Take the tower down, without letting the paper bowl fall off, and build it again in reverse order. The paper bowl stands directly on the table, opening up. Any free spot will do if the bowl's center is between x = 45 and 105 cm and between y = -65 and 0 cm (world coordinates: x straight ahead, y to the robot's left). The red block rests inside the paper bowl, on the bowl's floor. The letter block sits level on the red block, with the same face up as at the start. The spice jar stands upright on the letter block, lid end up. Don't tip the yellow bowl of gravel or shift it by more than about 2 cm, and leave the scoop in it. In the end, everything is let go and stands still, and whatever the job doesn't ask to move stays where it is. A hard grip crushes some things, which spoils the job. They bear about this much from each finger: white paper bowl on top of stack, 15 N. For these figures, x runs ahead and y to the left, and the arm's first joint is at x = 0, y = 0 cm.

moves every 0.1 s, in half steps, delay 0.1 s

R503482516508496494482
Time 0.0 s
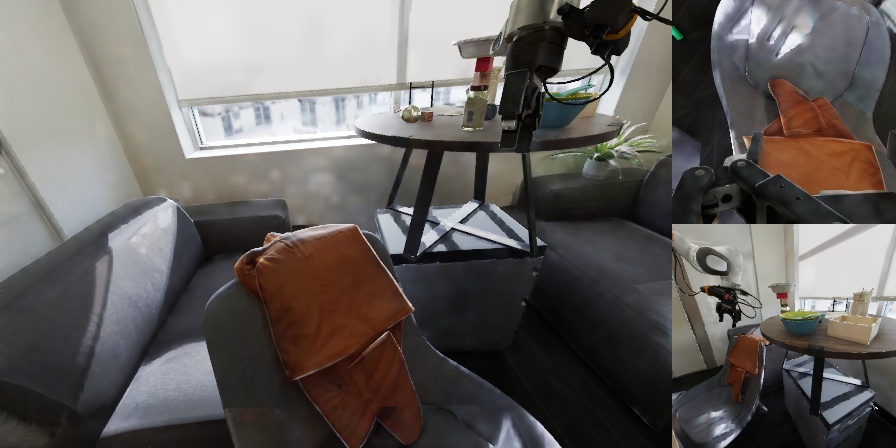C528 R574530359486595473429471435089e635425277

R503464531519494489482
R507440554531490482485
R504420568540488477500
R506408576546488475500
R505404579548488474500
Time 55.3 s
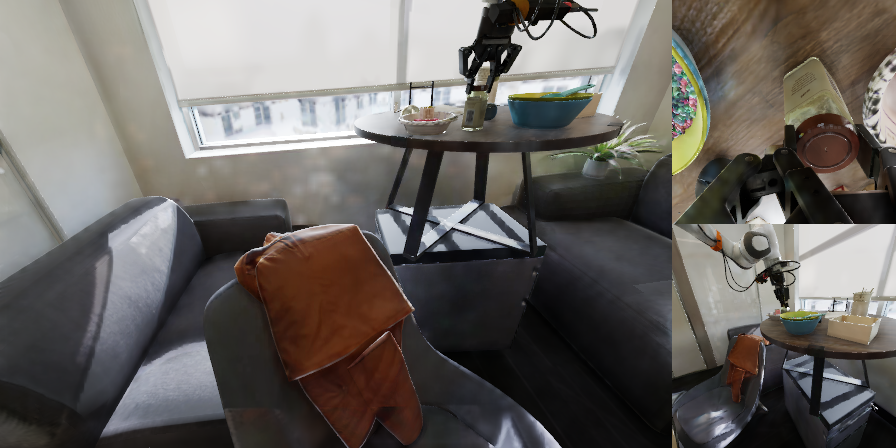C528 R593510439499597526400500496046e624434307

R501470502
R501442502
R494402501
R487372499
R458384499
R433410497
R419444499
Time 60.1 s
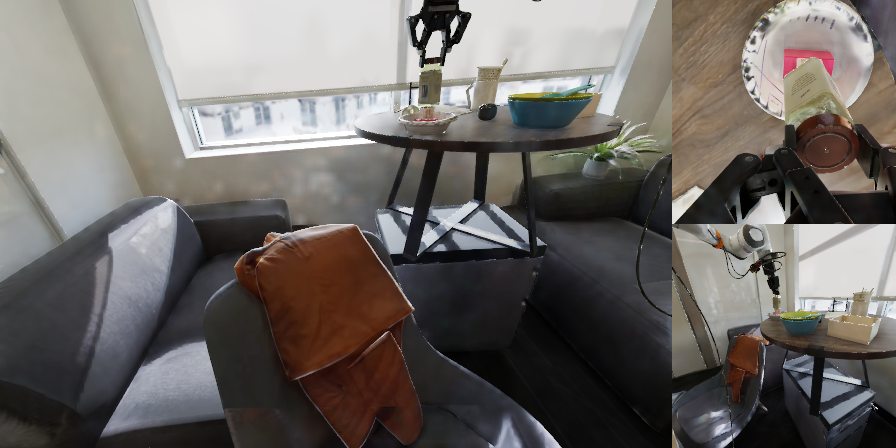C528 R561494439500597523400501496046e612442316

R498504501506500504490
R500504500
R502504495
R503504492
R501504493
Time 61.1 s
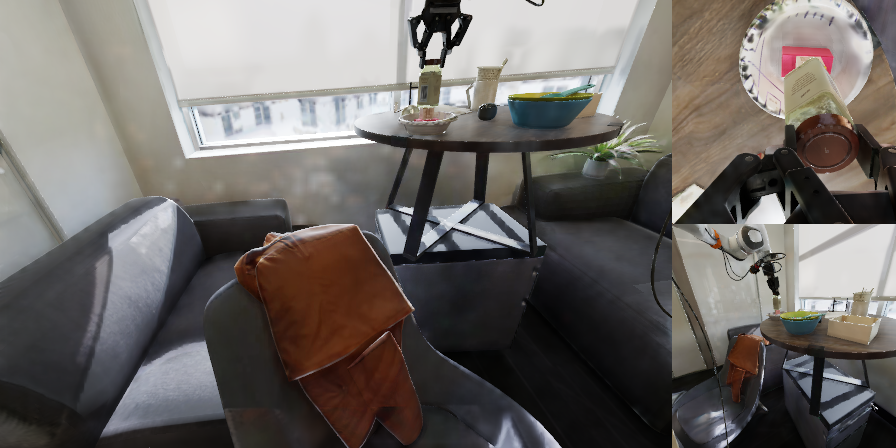C528 R561494439498596526400499496046e614440313

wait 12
R498502501499500498540
R498502501499500498540
R498500501499500498540
R501494502500500500534
R503464503500500500525
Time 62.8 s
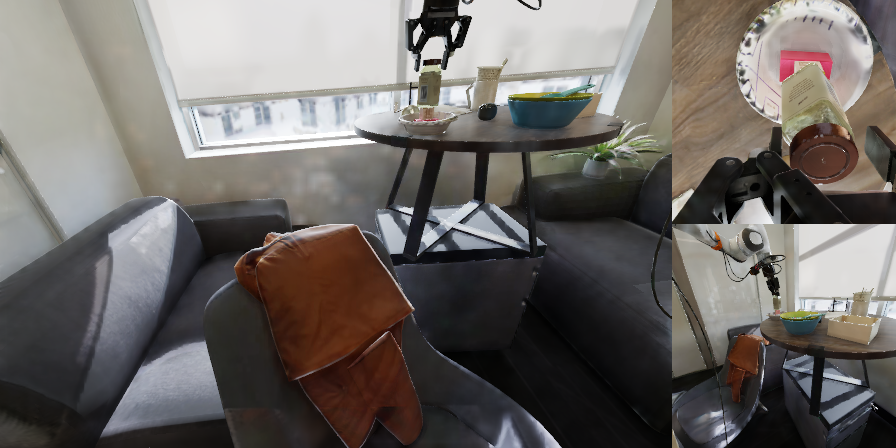C528 R561496438499597525400500496068e613440314

R506438504503500501515
R513414490503500501506
R517400475
R521416464
R522434462
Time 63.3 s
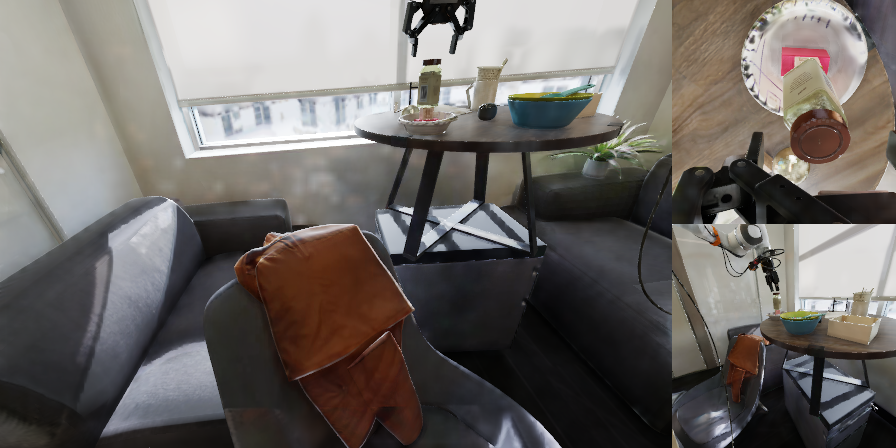C528 R561489437499597525400500496088e613440313

R523454463
R522470466
R523478468
R523478468
R523476468
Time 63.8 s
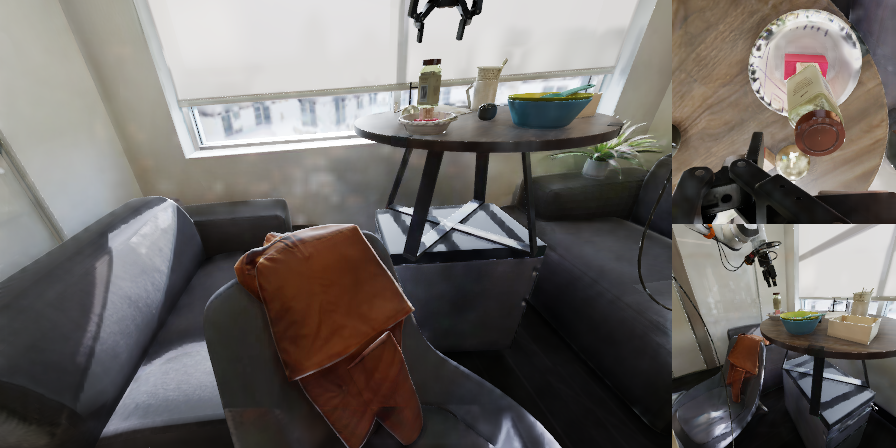C528 R563484433499597525400500496088e615437310

R522474466
R520476471
R516476477
R515480484
R514480487
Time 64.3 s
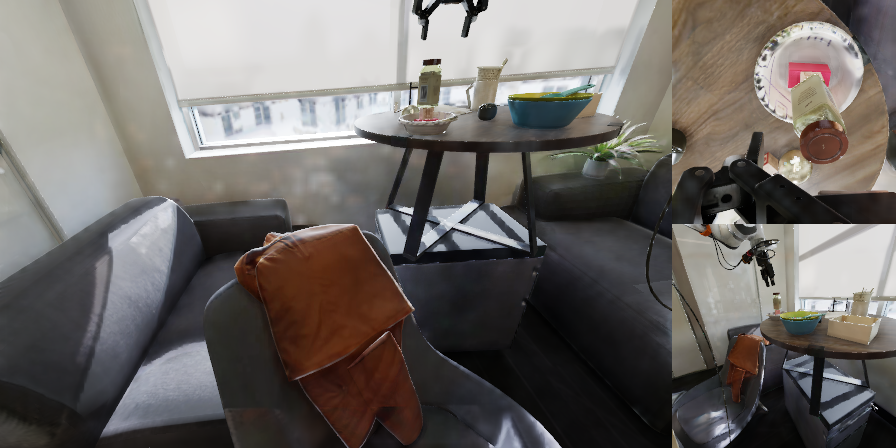C528 R564483430499597524400500496088e617435307

R513482490
R511480491
R509482491
R506486493
R501494497
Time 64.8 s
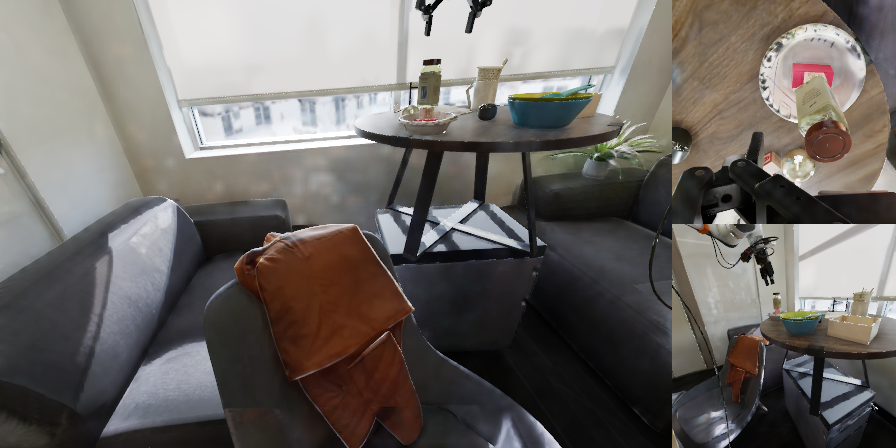C528 R566481429499597525400500496088e618434306

hold
R496504506
R496504506
R498502505
R498500505
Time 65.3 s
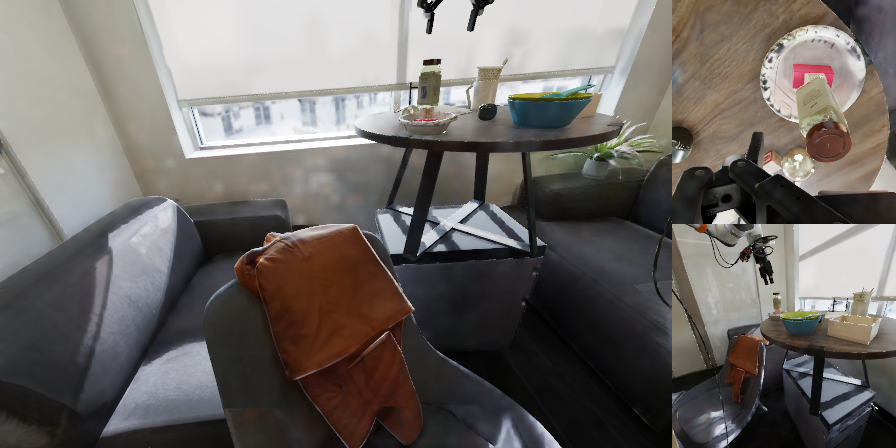C528 R566481428499597526400500496088e619434304

R498498505
R500500504
R499500503
R499500503
R499500503
R499500503
R499500503
R499500503
R499500503
R499500503
R499500503
R499498503
R499498503
R499498503
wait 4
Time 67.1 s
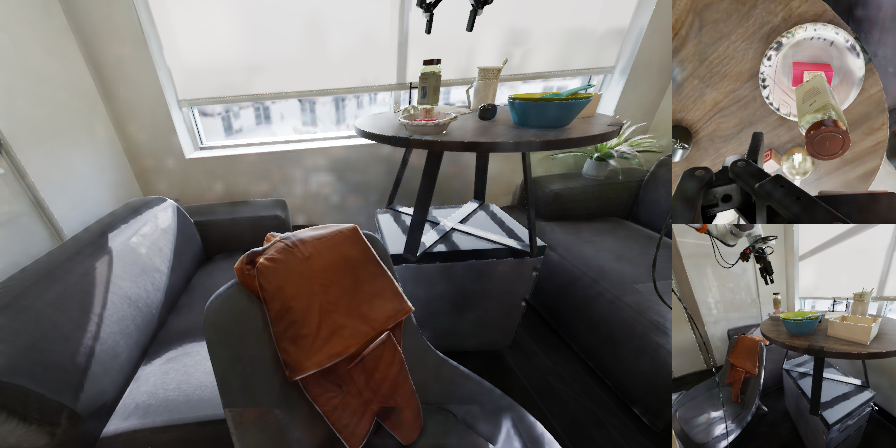C528 R566481429499597526400500496088e618434305

hold
hold
hold
hold
hold
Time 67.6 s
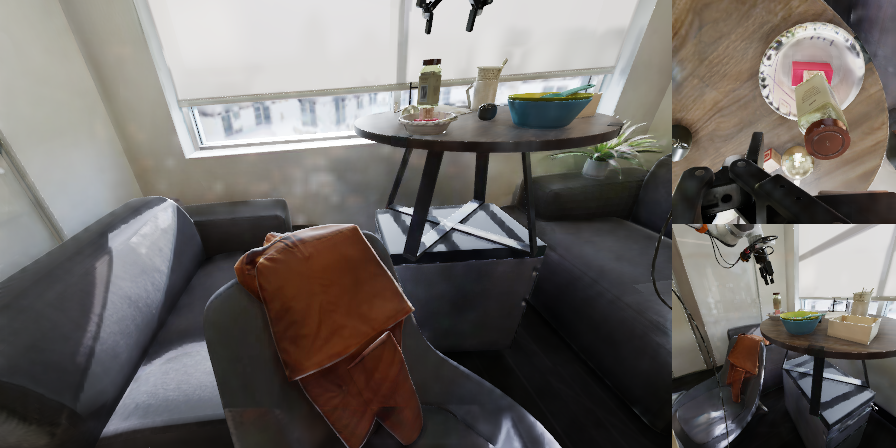C528 R566481429499597526400500496088e618434305

done
